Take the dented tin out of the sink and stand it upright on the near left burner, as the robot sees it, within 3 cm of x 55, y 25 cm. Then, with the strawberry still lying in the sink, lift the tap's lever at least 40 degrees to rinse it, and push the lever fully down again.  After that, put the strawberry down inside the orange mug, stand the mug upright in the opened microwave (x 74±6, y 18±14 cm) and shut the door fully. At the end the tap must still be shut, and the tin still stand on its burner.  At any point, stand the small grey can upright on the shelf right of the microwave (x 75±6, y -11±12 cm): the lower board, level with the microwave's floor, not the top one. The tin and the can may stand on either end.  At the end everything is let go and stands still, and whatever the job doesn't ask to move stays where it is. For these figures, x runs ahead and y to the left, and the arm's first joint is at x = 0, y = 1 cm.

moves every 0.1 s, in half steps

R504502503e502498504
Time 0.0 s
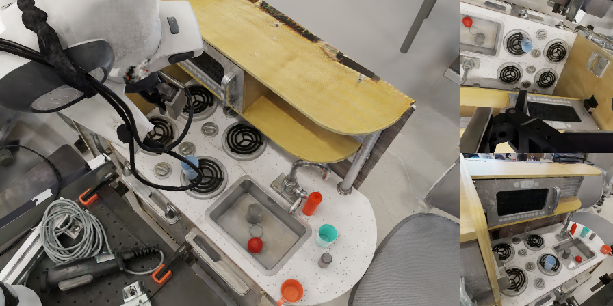C562 R464639350488595527412477542088e377575256

R516510506498498496500e508494516
R535524512495496494500e515488535
R559542520493492490500e528482558
R584562526489490487500e542478582
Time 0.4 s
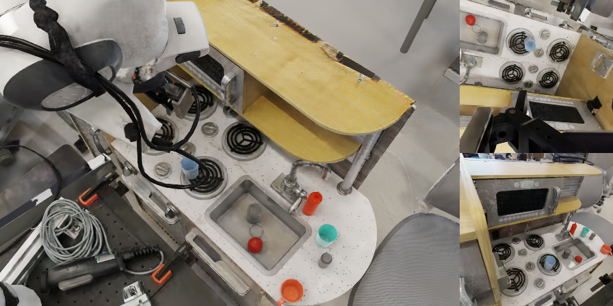C562 R467642351490596526411480540088e379573260

R606584531488486484500e560476604
R626606534485482483500e581478621
R637628534484476486500e602486631
R643650533485472487500e625498633
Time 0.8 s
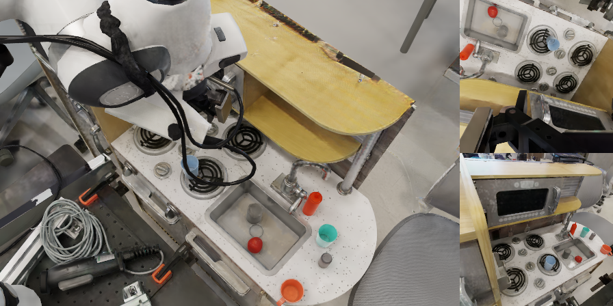C562 R480655355496598520407489535088e386571272

R645672532486470489500e644514630
R643694528489466492500e662532621
R634712524494464496500e677552607
R622728518497464499500e686572589
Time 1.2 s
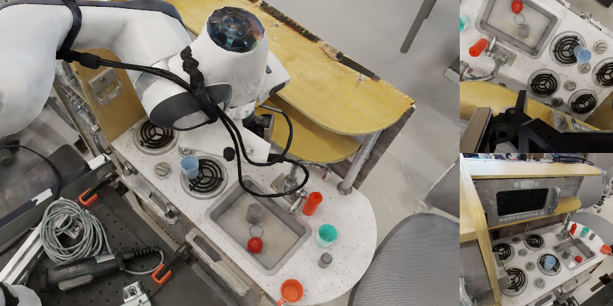C562 R501687358497599513402495519088e410575290

R608738516504464500500e693592566
R592744515512464501500e692610542
R574742515517466503500e686626521
R559734516523470502500e674638497
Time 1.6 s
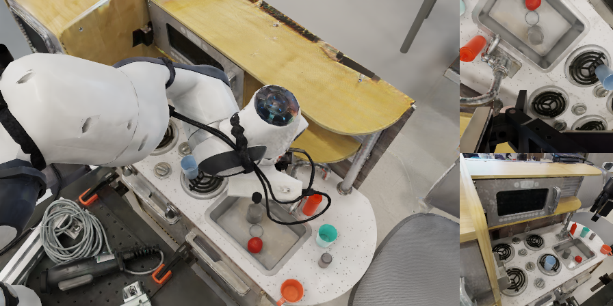C562 R512724358493598516400493502088e436589297

R545720520528476502500e660648477
R534704524531482500500e642652462
R526684525534486497500e622654449
R520662528535490494500e601650442
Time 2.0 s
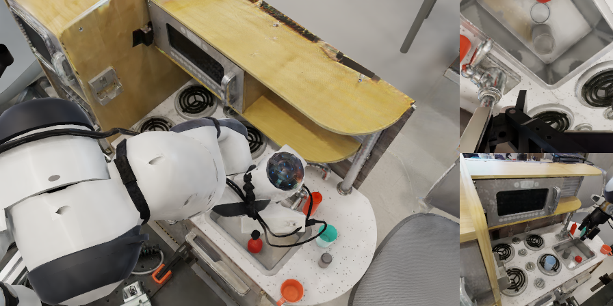C562 R515755359490595529401492491088e457610293

R516638528534496492500e581642438
R513614527531500491500e564632440
R514592524527502491500e548616443
R513572522523502493500e534598452
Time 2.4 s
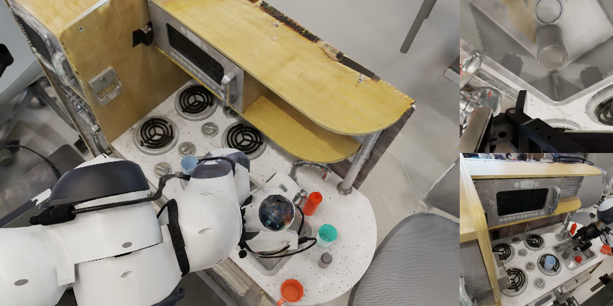C562 R514773361492591542401496490088e466627285

R514550520519502493500e524578462
R514530515514502493500e515554471
R512514512508500494500e507532483
R511502508505500496500
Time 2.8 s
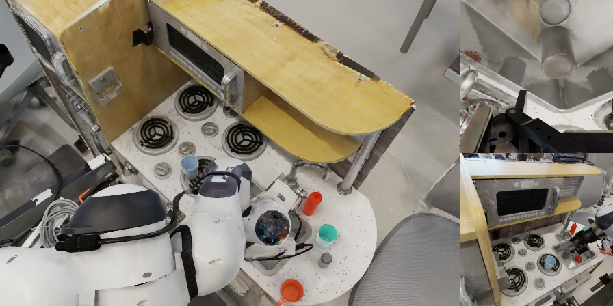C562 R515779363494588547400498492088e469636282

R508498507
R506496504
R504498503
hold
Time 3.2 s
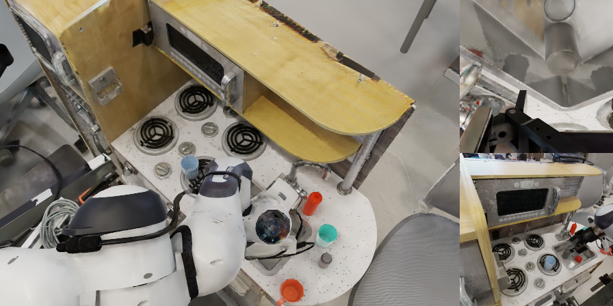C562 R516779364495588548400499492088e469636281

hold
hold
hold
hold
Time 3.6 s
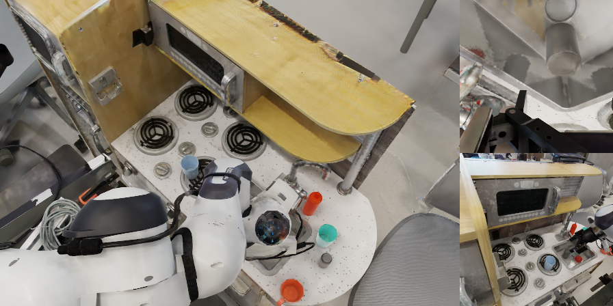C562 R516779363495588548400499492088e469637281

hold
hold
hold
R499508498500500500486
R501516497500500500486
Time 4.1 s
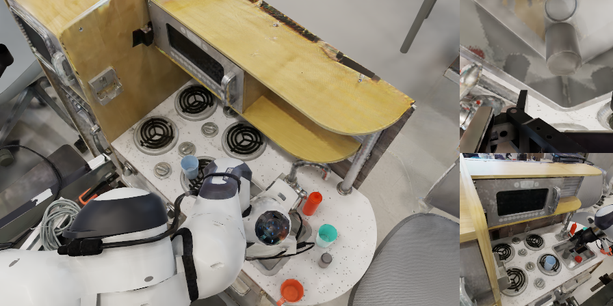C562 R516779364495588548400500491082e469637281

R501536497500500500488
R503550496
R505556497
R508556498
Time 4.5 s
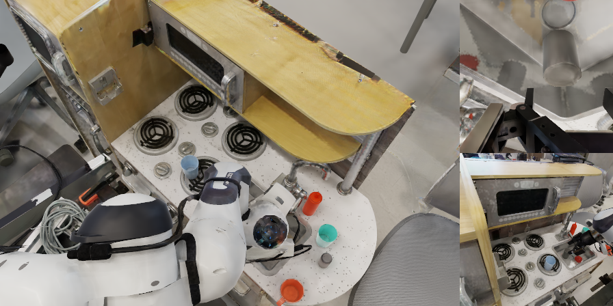C562 R515784363495587549400499491074e470641281

R508550498
R511542499
R511536499
R508530498
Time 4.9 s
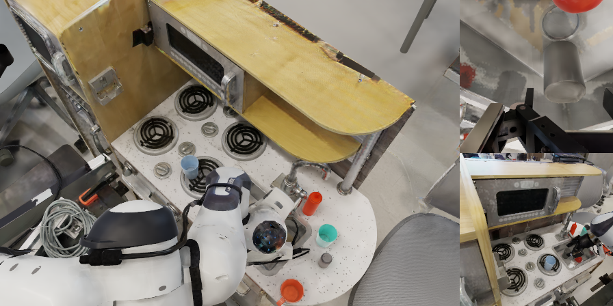C562 R515789364495587549400499492074e470646281

R508530498
R506528499
R506526499
R505522497
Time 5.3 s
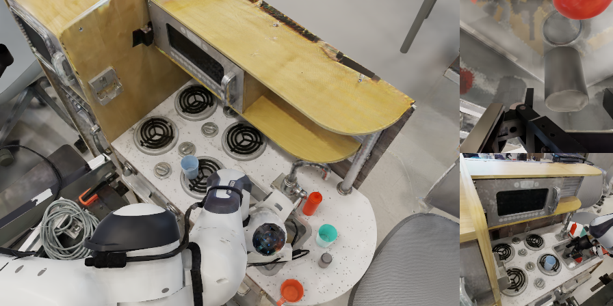C562 R515792364495587550400499492074e470649281

R505516497
R505512497
R505510497
R505510497
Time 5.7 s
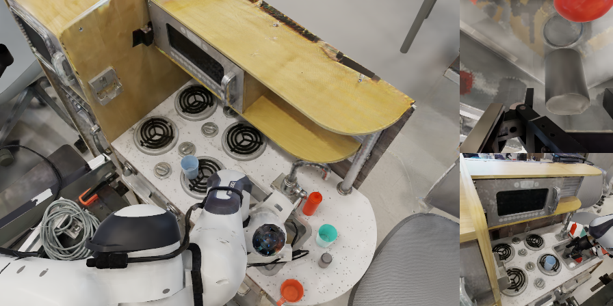C562 R516793364495587550400499492074e470650281

R505510497
R504508498
R502506499
hold
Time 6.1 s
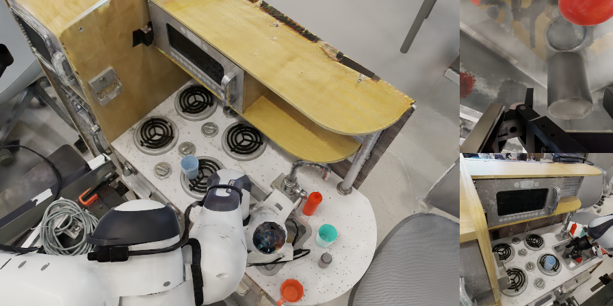C562 R516794364496587548400500491074e470650282

hold
hold
hold
hold
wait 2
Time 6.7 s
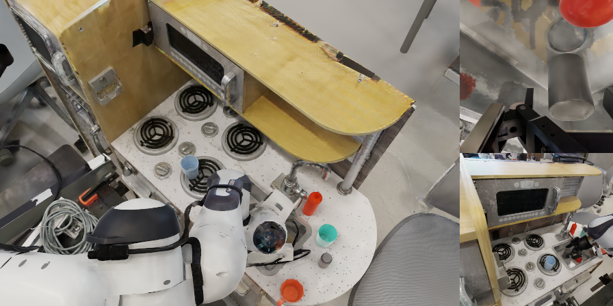C562 R516794363496588548400500491074e470650283

R498498501501500502460
R498498501500500500460
R498498501500500500460
R498498501500500500460
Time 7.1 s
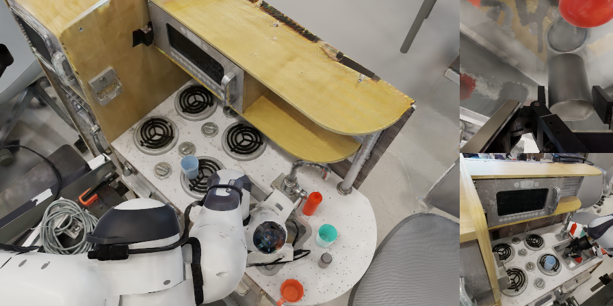C562 R516794363496588548400500491048e470650283

R498498501500500500460
R498498501500500500460
R498498501500500500460
R498498501500500500460
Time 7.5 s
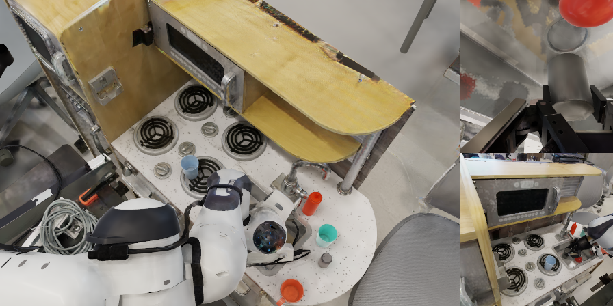C562 R516794363496588548400500491043e470650283

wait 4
R498480501
R500460500
R498414501
R497372499
R488340499
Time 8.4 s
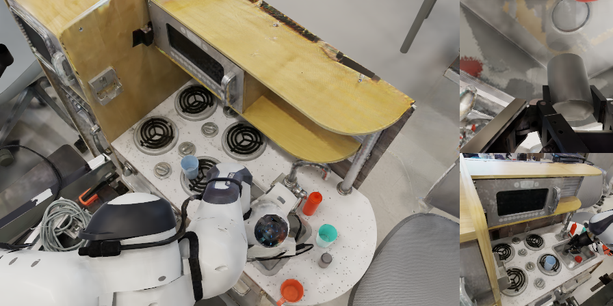C562 R518785366497587549400501492043e470643283

R479324494499496503490
R464328495497494504490
R453336494498494505490
R436360502496494506490
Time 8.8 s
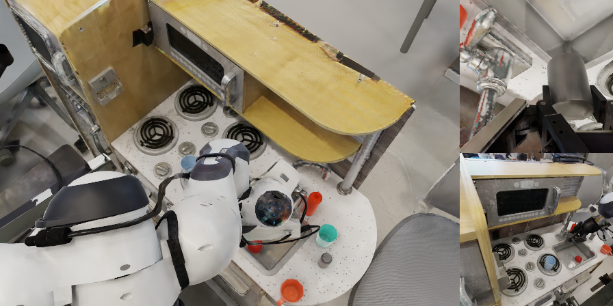C562 R517761369497587550400502491043e465624282

R423382511496492506490
R404414527495492504490
R392438539497492504490
R380464554496492502490
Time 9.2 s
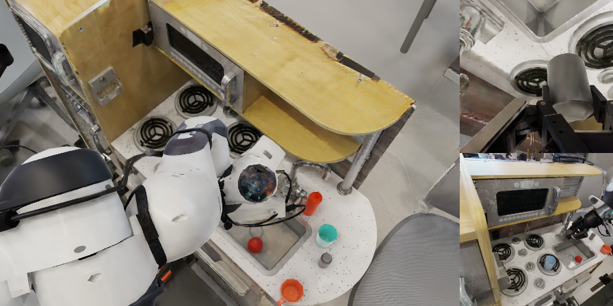C562 R503749376493587549401499487043e460613283

R378480564497492499490
R376490574496492497490
R378494578498492496490
R380492578498492496490
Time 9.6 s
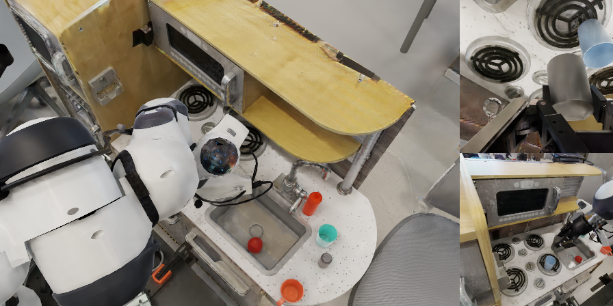C562 R483749388489587548402498481043e458611292

R383492579498492496490
R389496579498494496490
R392498579500494496490
R400514578500494496490
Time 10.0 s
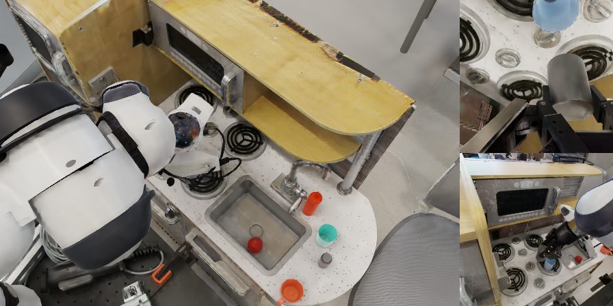C562 R463750401487587547403498477043e454611304

R406530577500496496490
R421560574
R432586575501498497490
R451602573
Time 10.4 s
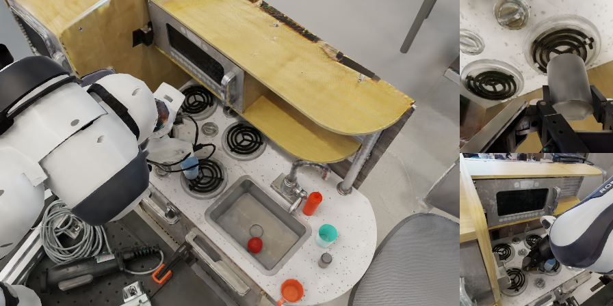C562 R447757411486588546404499473043e451616317

R464610569
R488594553
R503574538
R516548528
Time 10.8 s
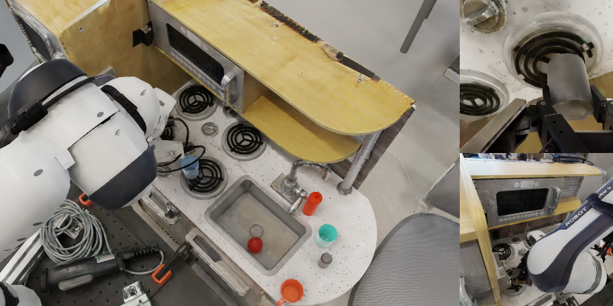C562 R441770416486588545403498474043e451628325

R521530521
R520516517505498496490
R516508514504496494490
R513504514504496494490
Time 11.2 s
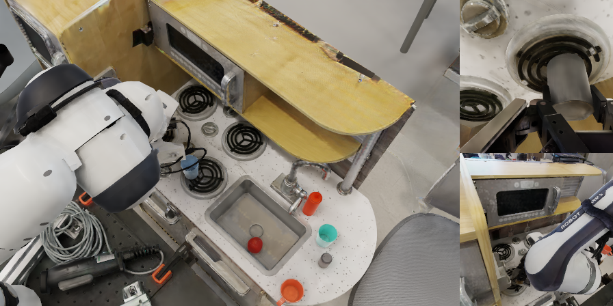C562 R442772417486588546403497476043e452631326

R512504512502496495490
R512504512502496495490
R512504512502496495490
R509504509503496496490
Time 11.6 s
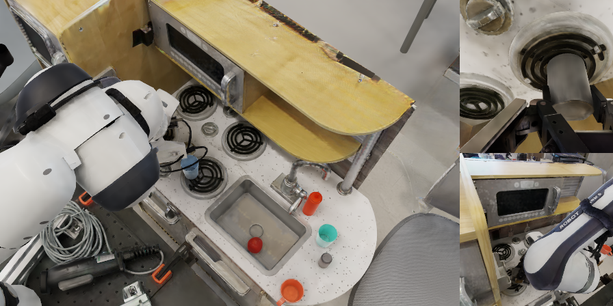C562 R443772418487588546403499475043e452631326

R507506505
R504504503
hold
hold
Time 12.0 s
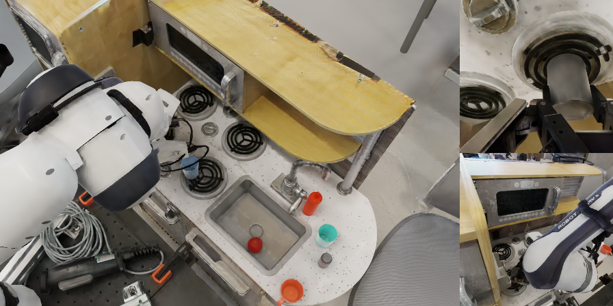C562 R444773419487588546403500474043e452632327

hold
hold
hold
R499498498500500500516
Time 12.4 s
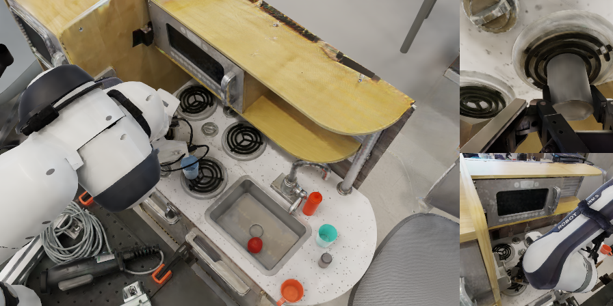C562 R444773419487588547404500473043e452632327

R499498498500500500516
R499498498500500500516
R499500498500500500510
R498500496
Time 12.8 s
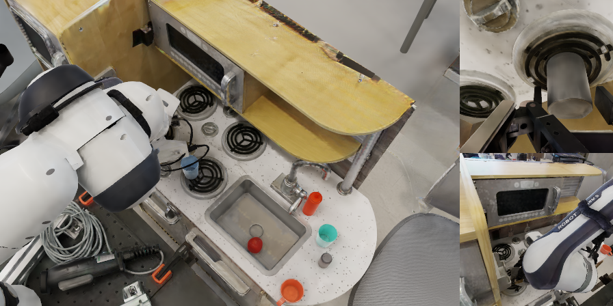C562 R444773419487587547404500473060e452632327

hold
hold
hold
hold
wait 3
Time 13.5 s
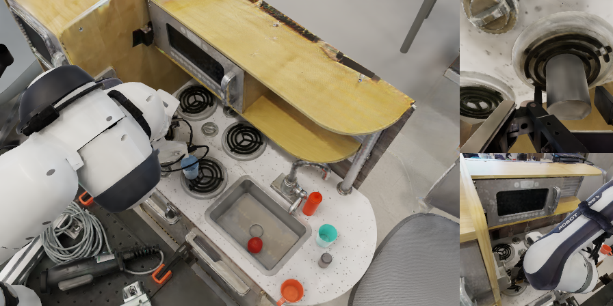C562 R444773418487588547404500473059e452632326

R500480496
R503460492
R508422480500502500500
R515388471
R532378451496508502500
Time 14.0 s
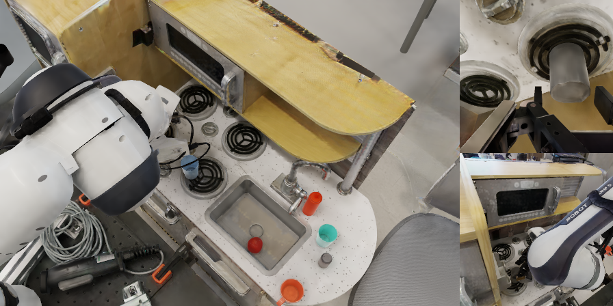C562 R446765418489587549403502474059e453626323

R544382432494514501500
R563410411490520503500
R575436399489526505500
R589458394487530506500
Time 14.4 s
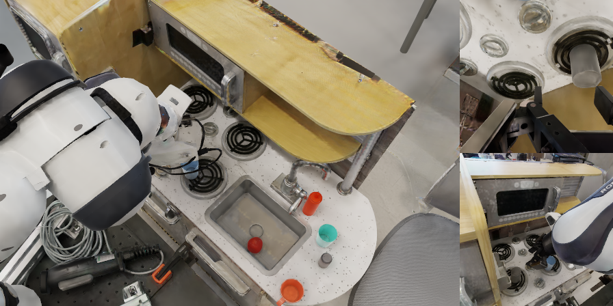C562 R458753407495587548401504484059e452614313

R596472395488534508500
R599478398488536508500
R603482401490538507500
R605486404490538507500
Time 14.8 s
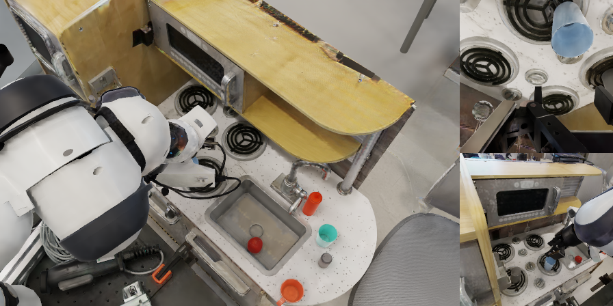C562 R475752391503589545400503502059e454610304

R606486408493538508500
R608492412495540507500
R612494414497542508500
R617500421499544507500
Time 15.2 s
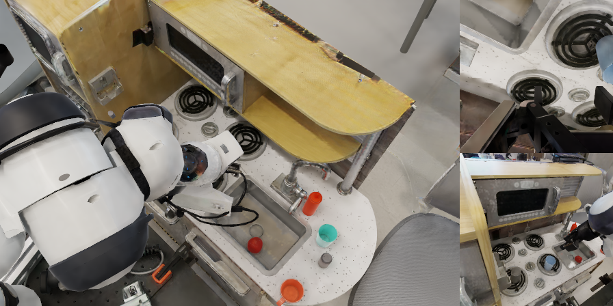C562 R492753376512590542402503521059e456609297

R621506425499546507500
R625512432501548506500
R623520438504548507500
R624534448507546505500
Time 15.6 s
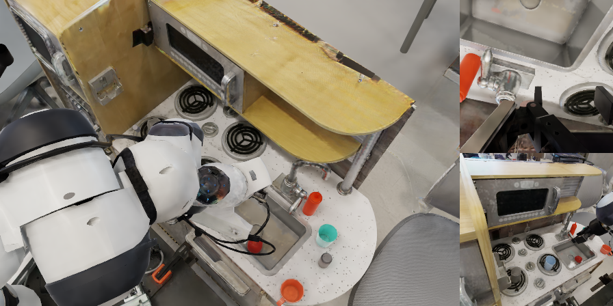C562 R511754362521590537410503543059e458611292

R624546453511544504500
R623566469515538499500
R622584481518534496500
R611600504521528492500
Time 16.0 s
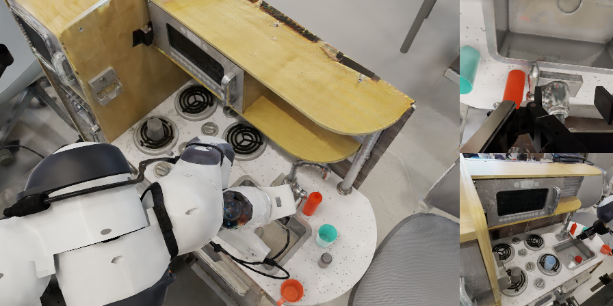C562 R525760354527589537418502557059e463619287

R602610522523520489500
R584602535519514489500
R569592537514510491500
R554570538508506494500
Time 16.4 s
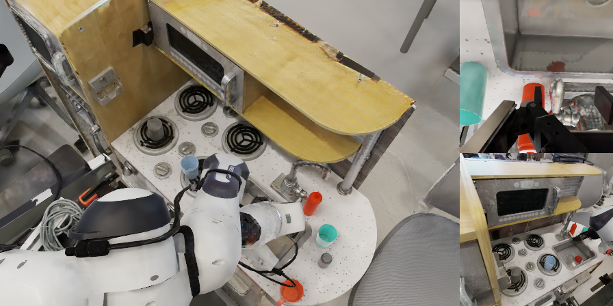C562 R536776356534584542423499564059e470641282

R545550538505502496500
R536530533
R527520529
R519514522
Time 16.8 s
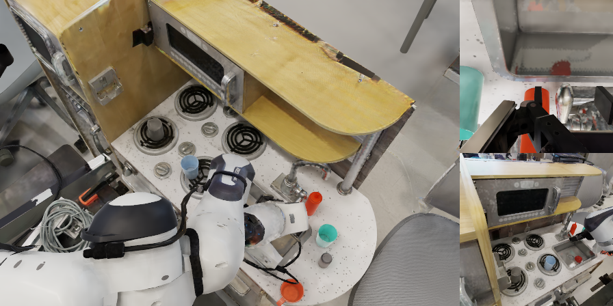C562 R540780359536583543424500565059e470648284

R514510515
R512510510
R509508509
R507508510
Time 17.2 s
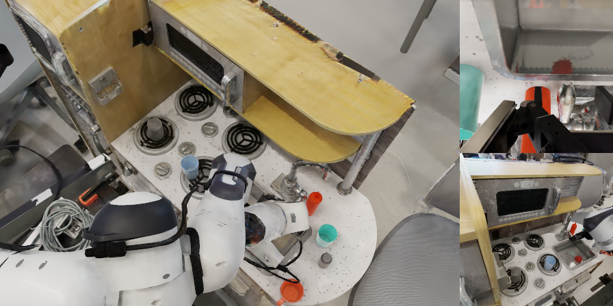C562 R541780359536583543424500565059e470649285

R507508510
R504508509
R503508505
R501506502
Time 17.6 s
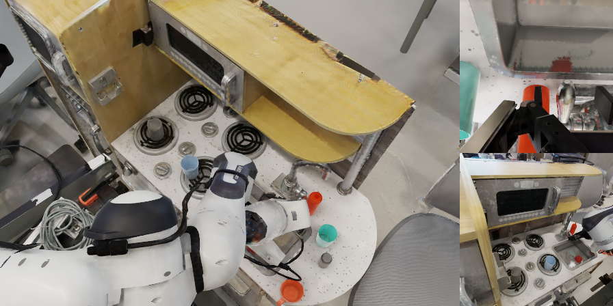C562 R541781361536583543423500564059e470650286

R501504497
hold
hold
hold
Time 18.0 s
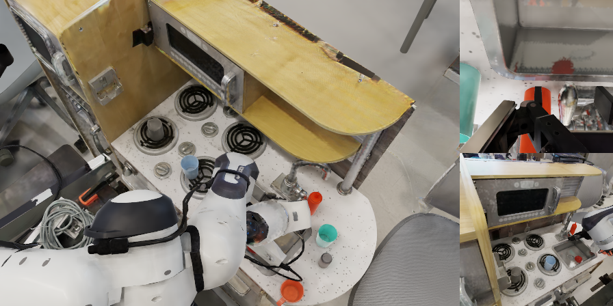C562 R542782361536583543423500564059e470650286

hold
hold
hold
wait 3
R497498499500500500460
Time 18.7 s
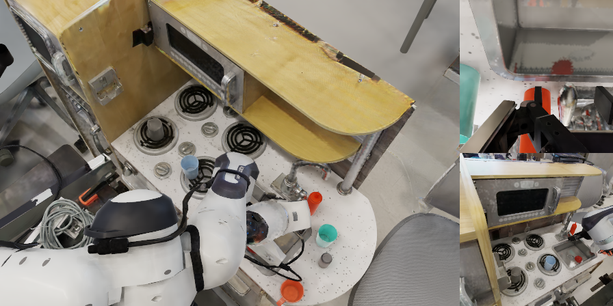C562 R542782361536583543423500564058e470650286

R497498499500500500460
R497498499500500500460
R497498499500500500460
R497498499500500500463
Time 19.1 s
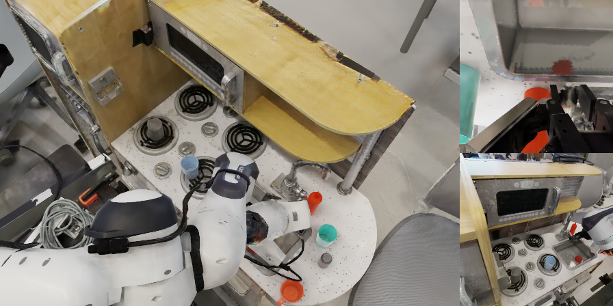C562 R542782360536583543423500564025e470650286

R497498499500500500472
R496498502500500500479
R496498502500500500479
R496498502500500500479
R496498502
R496498502
R496498502
R496498502
R497492499
R497488499
R496476497498500501490
R494464496497500504490
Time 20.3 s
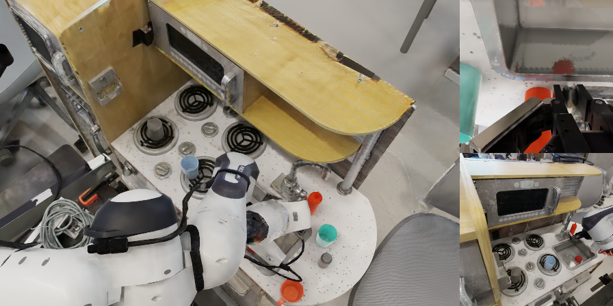C562 R542781360536583543423500564021e470649287

R495454498492500506490
R497446499489500510490
R500446504481498516490
R504446507477500520490
